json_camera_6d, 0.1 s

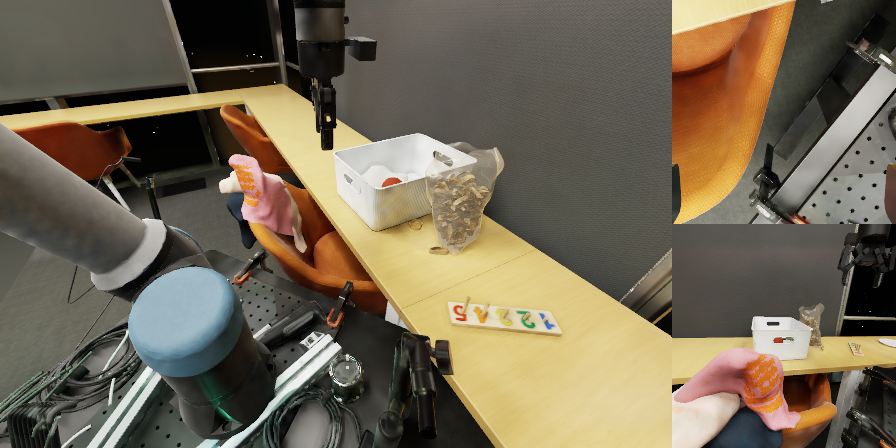R -23 -167 521, 0 79 62, 16 61 -78, 85. Camera 536, -3 -79 -61
{"arm": {"position": [-0.023, -0.167, 0.521], "rotation": [0.988, -0.099, 0.121, 0.156, 0.610, -0.777], "gripper": 0.085}}

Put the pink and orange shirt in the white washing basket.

{"arm": {"position": [-0.035, -0.191, 0.557], "rotation": [1.000, 0.012, -0.024, -0.026, 0.614, -0.789], "gripper": 0.085}}
